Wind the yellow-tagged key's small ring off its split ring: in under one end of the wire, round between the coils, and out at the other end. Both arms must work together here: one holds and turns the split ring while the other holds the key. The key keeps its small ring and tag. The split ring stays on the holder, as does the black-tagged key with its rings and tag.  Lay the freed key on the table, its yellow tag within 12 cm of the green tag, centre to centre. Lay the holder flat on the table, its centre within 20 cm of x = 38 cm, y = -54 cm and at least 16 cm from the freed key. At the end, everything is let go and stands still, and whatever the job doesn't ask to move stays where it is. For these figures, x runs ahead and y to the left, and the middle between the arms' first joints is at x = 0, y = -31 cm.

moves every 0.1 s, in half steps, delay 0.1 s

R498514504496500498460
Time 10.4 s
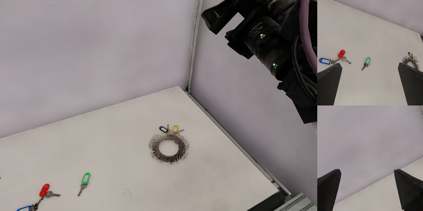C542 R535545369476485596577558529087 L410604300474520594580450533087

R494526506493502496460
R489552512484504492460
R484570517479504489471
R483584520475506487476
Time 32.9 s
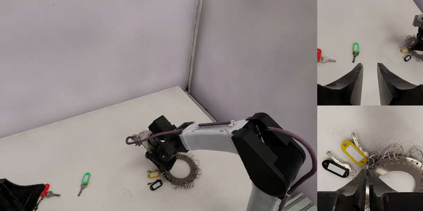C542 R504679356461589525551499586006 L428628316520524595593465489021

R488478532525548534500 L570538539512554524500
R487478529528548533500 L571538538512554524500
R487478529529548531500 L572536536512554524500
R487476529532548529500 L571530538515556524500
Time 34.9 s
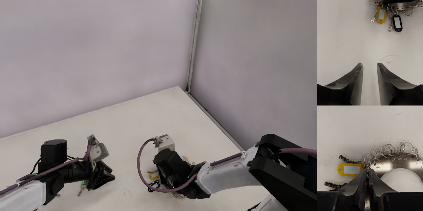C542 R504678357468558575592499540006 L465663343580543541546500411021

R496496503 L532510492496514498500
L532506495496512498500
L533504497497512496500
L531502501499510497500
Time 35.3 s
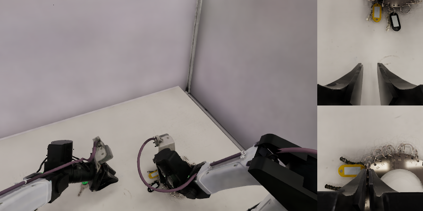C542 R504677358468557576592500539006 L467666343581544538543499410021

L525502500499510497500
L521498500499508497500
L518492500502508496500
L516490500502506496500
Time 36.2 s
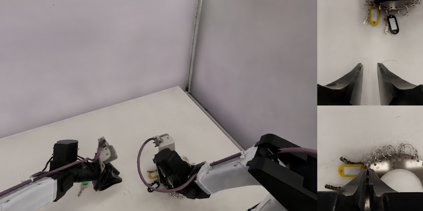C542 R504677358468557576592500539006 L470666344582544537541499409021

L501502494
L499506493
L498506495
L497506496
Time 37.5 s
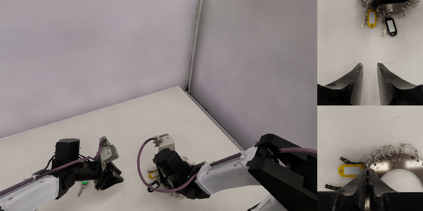C542 R504677358468557576592500539006 L471667344584543534539497408021

L551514541503526490500
L563520543504534488500
L550514525503528490500
L546518515500526491500
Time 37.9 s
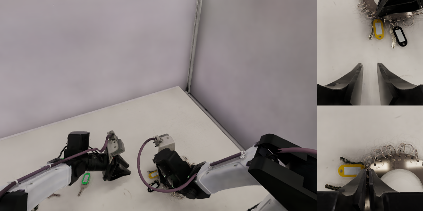C542 R504677358468557576592500539006 L479671354589538524526499404021

L542518506498524490500
L542514518501524489500
L535514507499518493500
L529518497497516494500
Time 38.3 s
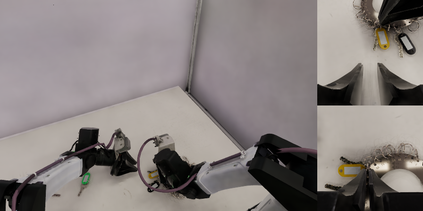C542 R504677358468557576592500539006 L483674358593534515517499401021

L525514495497512496500
L524510501500512496500
L523512499499510497500
L521512495497508496500
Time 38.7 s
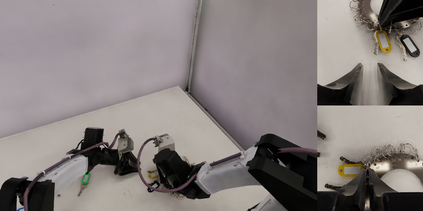C542 R504677358468557576592500539006 L486676359594533511512499401021

L519514494497506496500
L518514496
L516514500
L515506501
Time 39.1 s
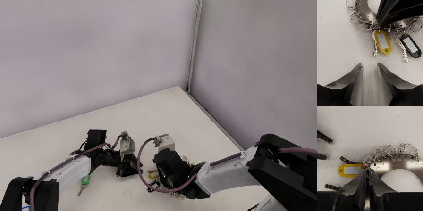C542 R504677357468557576592500539006 L487679358594533509511497401021

L514498503
L512494502
L512494502
L511496501
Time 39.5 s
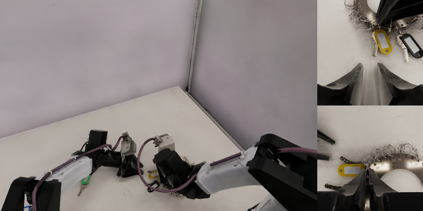C542 R504677357468557576592500539006 L488680358594532509510497401021

L511496501
L509496500
L506498501
hold
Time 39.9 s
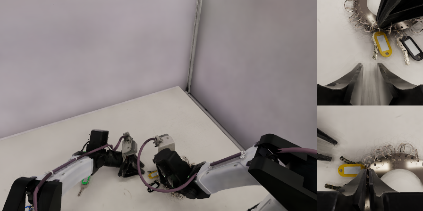C542 R504677357468557576592500539006 L489679358594532508509498400021

hold
hold
hold
L498504499
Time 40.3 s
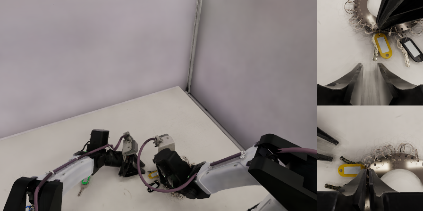C542 R504677357468557576592500539006 L489679358595531508509498400021

L498504499
L498506499
L498508499
L498508499
L498510499
L498508499
L498508499
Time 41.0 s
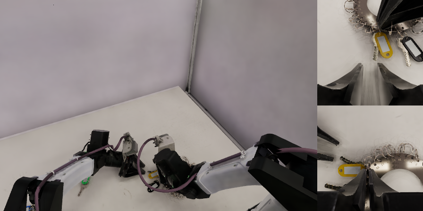C542 R504677357468557576592500539006 L489680358595531508509498400021

L496510498
L496510498
L496512498
L497514496
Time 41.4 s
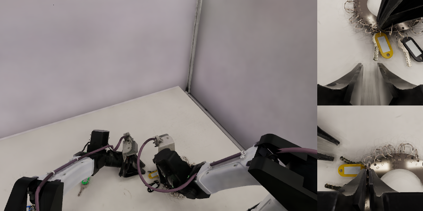C542 R504677357468557576592500539006 L489680359595531508509499400021

L497514496
L497516496
L496518495
L496520495
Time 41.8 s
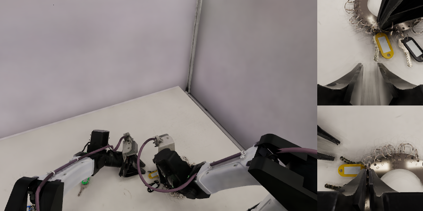C542 R504677357468557576592500539006 L489680359595530508509499400021

L496520495
L496522495
L496524495495498504500
L500500500500500500500
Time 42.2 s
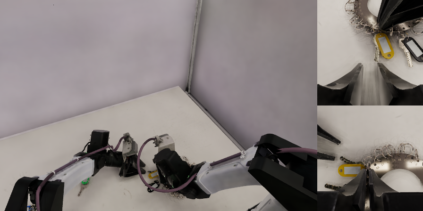C542 R504677357468557576592500539006 L490680359595530508508500400021

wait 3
L502500496496498503500
L504498493495498504500
L509498491495496504500
L514498491495498504500
L515498492495496504500
L514498496497496505500
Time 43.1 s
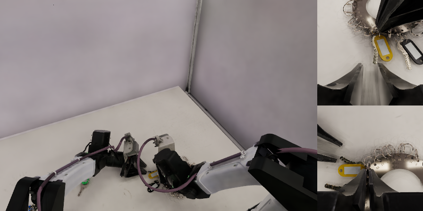C542 R504677357468557576592500539006 L492680358595530507507499400021

L513498498497494505500
L510500498500494504500
L510500498500494504500
L509500496500494504500
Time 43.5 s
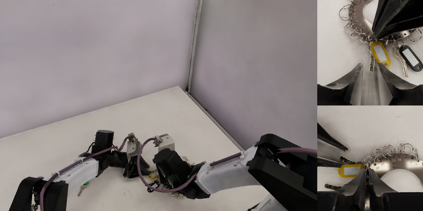C542 R504677357468557576592500539006 L494680357595530506507498400021

L508502493499494506500
L508502493499494506500
L503500495499494506500
L502500496499494506500
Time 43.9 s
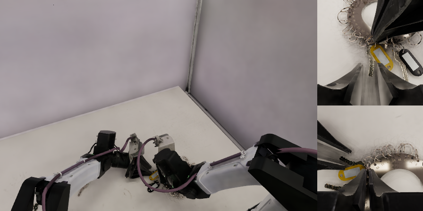C542 R504677357468557576592500539006 L496680357595529506507498400021

L500506496499494506500
L499508497499494506500
L497508496499494506493
L497508496499494506493
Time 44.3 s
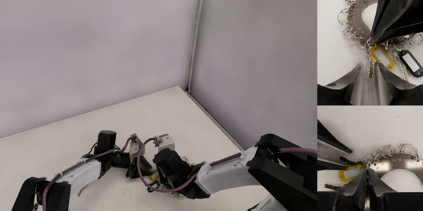C542 R504677357468557576592500539006 L496680357595530506507498400020

L497508496499494506495
L496508495499494506500
L496508495497494505500
L496508495497494505500
